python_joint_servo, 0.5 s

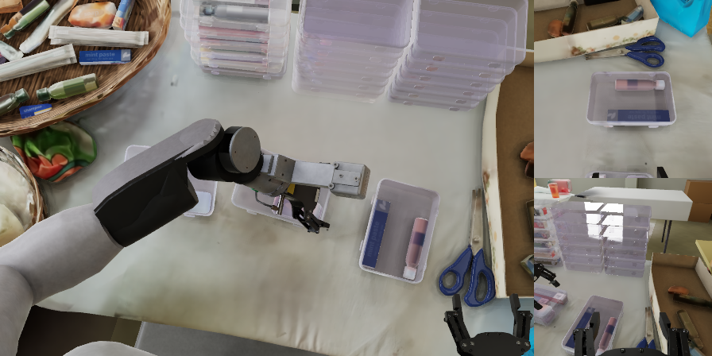R joints -69 13 33 -127 29 -10 31, 259 -318 221, 92 26 -28, 28 -96 0, 70. L joints -23 17 47 -94 19 43 -61, 364 -76 95, 6 -57 -82, -100 -7 -3, 70. Camera 166 -34 1118, 20 6 -98, 27 -96 0
right.servo_j([-1.199, 0.224, 0.579, -2.210, 0.504, -0.170, 0.540])
right.gripper.move(0.070)
left.servo_j([-0.397, 0.292, 0.822, -1.639, 0.327, 0.746, -1.073])
left.gripper.move(0.070)

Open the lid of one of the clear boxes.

left.servo_j([-0.483, 0.250, 0.920, -1.547, 0.280, 0.725, -1.066])
